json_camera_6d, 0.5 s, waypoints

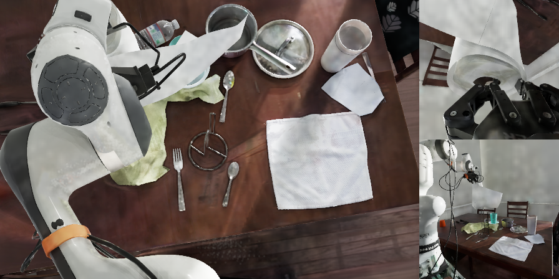R -243 -187 697, -30 -41 86, -87 49 -7, 30. Camera 1195, 0 -17 -99
{"arm": {"position": [-0.243, -0.187, 0.697], "rotation": [0.393, 0.771, 0.502, -0.868, 0.490, -0.073], "gripper": 0.030}}

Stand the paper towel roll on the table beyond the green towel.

{"arm": {"position": [-0.375, -0.269, 0.852], "rotation": [0.421, 0.767, 0.483, -0.854, 0.515, -0.073], "gripper": 0.000}}
